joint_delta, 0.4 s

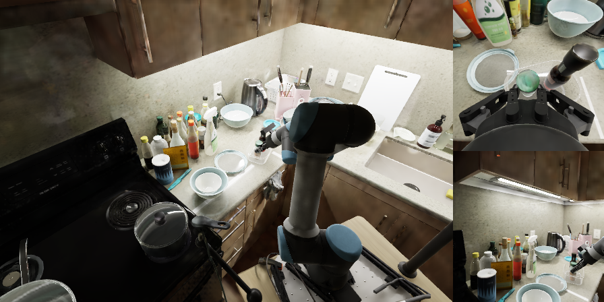R joints -211 -67 119 -168 -61 -46, 635 -82 79, 57 23 -79, 37 -93 0, 35. Camera -192 521 920, 69 -33 -65, -43 -90 0

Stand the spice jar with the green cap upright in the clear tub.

R500502500500500500522
